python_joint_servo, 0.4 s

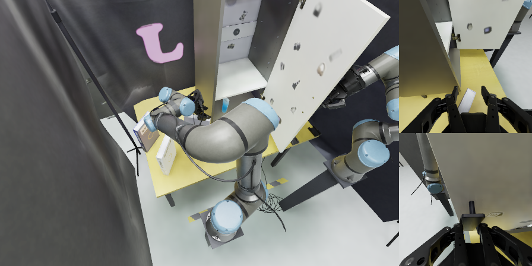R joints -46 -48 -130 -55 114 -28, 258 -165 522, 13 69 -71, 98 -18 0, 31. L joints -72 -107 -106 -77 49 122, 549 228 302, -6 -72 -69, -99 11 -3, 62. Camera -84 528 1173, 50 -20 -84, -36 -93 0
right.servo_j([-0.810, -0.837, -2.272, -0.962, 1.996, -0.494])
right.gripper.move(0.031)
left.servo_j([-1.260, -1.861, -1.846, -1.345, 0.848, 2.121])
left.gripper.move(0.062)

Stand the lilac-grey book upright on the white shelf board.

right.gripper.move(0.000)
left.servo_j([-1.314, -2.118, -1.452, -1.654, 1.136, 2.516])
